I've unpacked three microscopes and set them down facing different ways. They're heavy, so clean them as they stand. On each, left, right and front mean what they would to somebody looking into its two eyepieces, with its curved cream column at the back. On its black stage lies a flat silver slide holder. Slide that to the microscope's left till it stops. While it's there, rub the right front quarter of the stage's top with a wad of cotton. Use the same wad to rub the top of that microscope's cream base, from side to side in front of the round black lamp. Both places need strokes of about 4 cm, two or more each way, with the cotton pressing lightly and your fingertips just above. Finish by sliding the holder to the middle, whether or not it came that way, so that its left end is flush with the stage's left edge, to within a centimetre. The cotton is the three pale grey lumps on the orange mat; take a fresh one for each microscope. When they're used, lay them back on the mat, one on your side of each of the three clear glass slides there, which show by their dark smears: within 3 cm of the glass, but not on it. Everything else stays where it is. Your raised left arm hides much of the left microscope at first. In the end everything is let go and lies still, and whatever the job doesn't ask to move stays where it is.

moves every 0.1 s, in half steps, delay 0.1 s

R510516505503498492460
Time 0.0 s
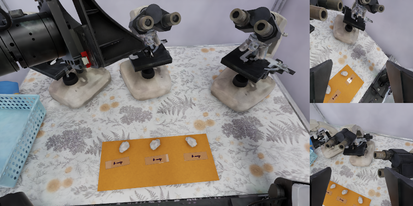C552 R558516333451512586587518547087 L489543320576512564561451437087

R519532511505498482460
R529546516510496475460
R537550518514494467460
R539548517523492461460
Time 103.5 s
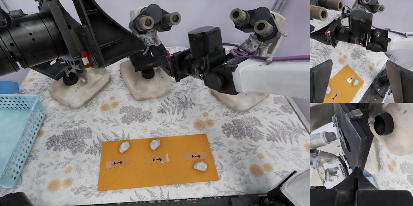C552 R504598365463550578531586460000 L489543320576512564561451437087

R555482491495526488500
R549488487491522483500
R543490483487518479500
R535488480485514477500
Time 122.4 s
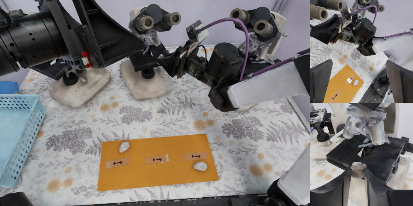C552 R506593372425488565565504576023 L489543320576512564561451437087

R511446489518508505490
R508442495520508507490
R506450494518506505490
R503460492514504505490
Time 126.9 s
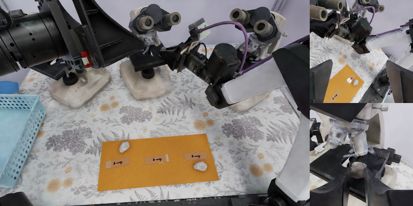C552 R507591378428478566568498573023 L489543320576512564561451437087

R502518502492498497490
R514518531492498495490
R517516551492496495490
R520516559492498497490
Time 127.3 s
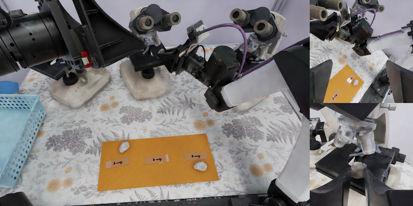C552 R507591379428478566568498573023 L489543320576512564561451437087

R520518557492498497490
R507518522490496497490
R494518496490496497490
R486518467490496497490
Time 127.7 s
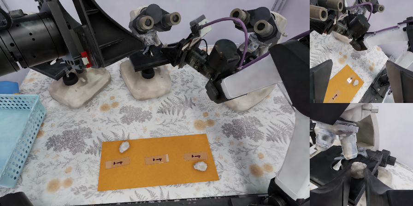C552 R509591385429478566569497573023 L489543320576512564561451437087

R477518446490496497490
R478518440490498497490
R476518442490496497490
R490518475490496497490
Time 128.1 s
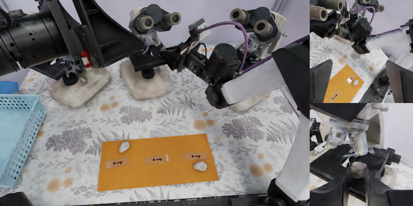C552 R507591379429478567569497573023 L489543320576512564561451437087

R504518504490498497490
R514518533490498497490
R519516551492496497490
R522516560492498497490
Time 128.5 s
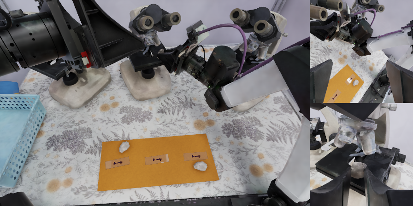C552 R506591378428478566568497573023 L489543320576512564561451437087

R522516558490498497490
R507518520490496497490
R494518496490494497490
R484518467490496499490
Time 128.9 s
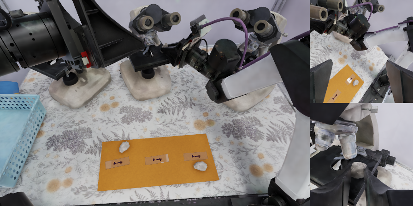C552 R510591385429478567569497572023 L489543320576512564561451437087

R475518446490496499490
R478518440490496499490
R476518442488496497490
R484502465490496497490
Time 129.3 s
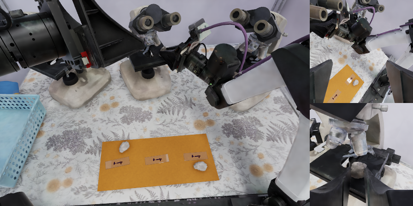C552 R507591378429477566569497573023 L489543320576512564561451437087

R493486480490498497490
R508474476490500497490
R518464467492504501490
R525476452494510504490
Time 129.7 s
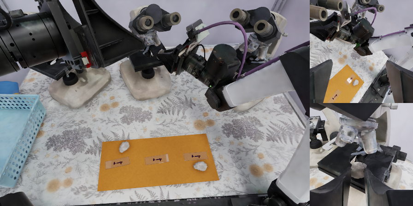C552 R507591376428481567568499573023 L489543320576512564561451437087

R530492446494514506490
R521526455492518503490
R516542467492520503490
R509544487496522504490
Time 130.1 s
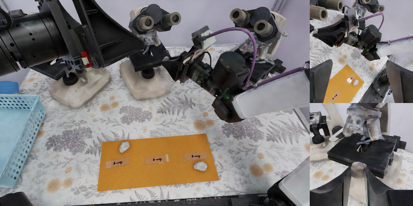C552 R510595367433486573573502568023 L489543320576512564561451437087

R504544496500524504490
R501550510500524502490
R501552516500526502490
R498544526502526500490
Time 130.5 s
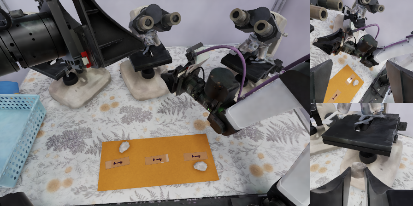C552 R509606365439492579579504561023 L489543320576512564561451437087

R496536536502526500490
R491526548502526500490
R486508557504524502490
R486490555508520505490
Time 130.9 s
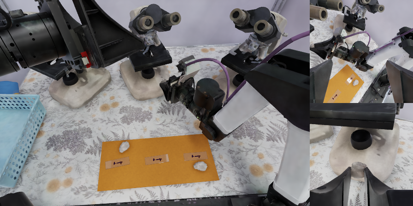C552 R508617369448498586586504552023 L489543320576512564561451437087

R489490549506518502490
R489496541502516500490
R490498537500514500490
R488500533500510498490
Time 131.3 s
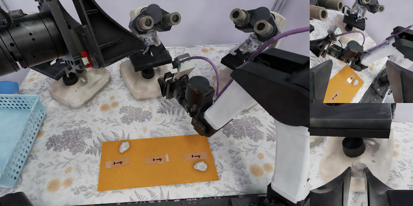C552 R507617374455497589589503545023 L489543320576512564561451437087

R490502529500508498490
R490502527498508498490
R488502525498508500490
R486500525500506500490
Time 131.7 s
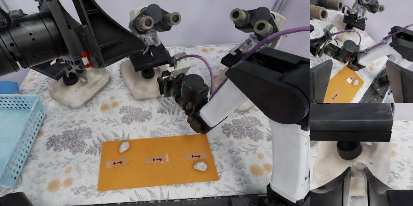C552 R507619376459500591591503541023 L489543320576512564561451437087

R488496523
R491496517
R493490514
R491486511
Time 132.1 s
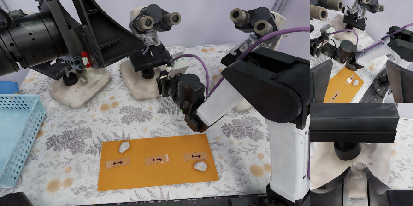C552 R506621378460501592592502540023 L489543320576512564561451437087

R491484511
R491484511
R493486510
R496492506
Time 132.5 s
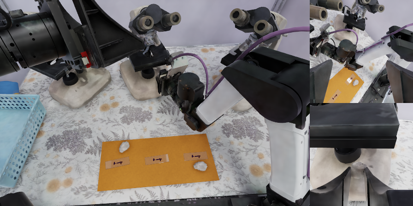C552 R505619379460499592592503540023 L489543320576512564561451437087

hold
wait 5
R500510500
R500520502
R500528502
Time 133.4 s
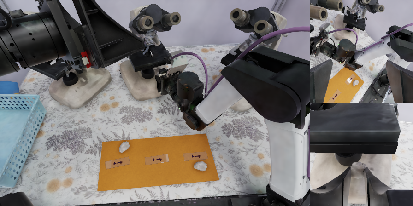C552 R505621379460501592592502540023 L489543320576512564561451437087

R500524500
R500514500
R500518498
R486518493
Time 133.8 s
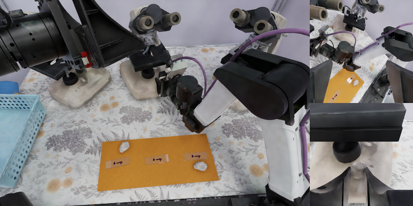C552 R505623380461498592592503539023 L489543320576512564561451437087

R473518488
R447518481494500496490
R426518473494498496490
R422522467492494495490
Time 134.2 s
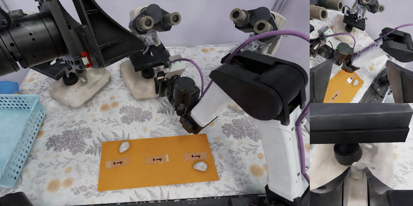C552 R502622380464496593593503537023 L489543320576512564561451437087

R434526466492494495490
R485526487492500495490
R522522505494502498490
R555520518494502498490
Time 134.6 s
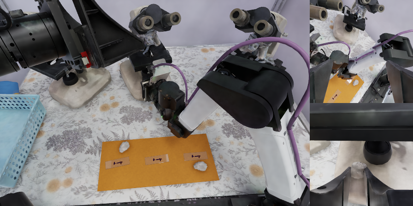C552 R491622375459497591591502541023 L489543320576512564561451437087

R579522525494502498490
R591522526492504495490
R593524524492506494490
R563526512493508492490
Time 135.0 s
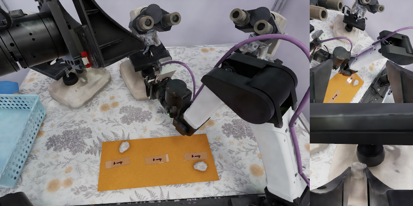C552 R497622378457495590590505544023 L489543320576512564561451437087

R534526500491508491490
R495528486491508489490
R467526476491508489490
R459526475491508489490
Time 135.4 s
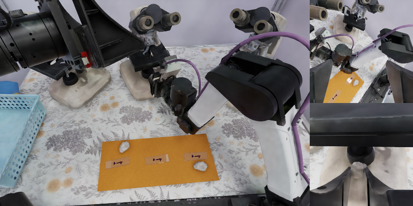C552 R499622379460495592592505540023 L489543320576512564561451437087

R452526473491504491490
R483526485492500494490
R520524501494502496490
R557522516494502496490
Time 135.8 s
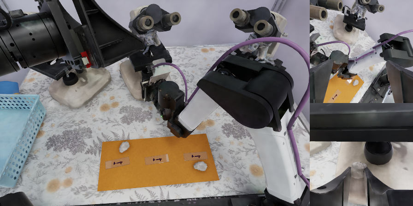C552 R491622375459497591591503541023 L489543320576512564561451437087

R583520525494502496490
R592522528494504496490
R597522526494508494490
R567524514493510492490
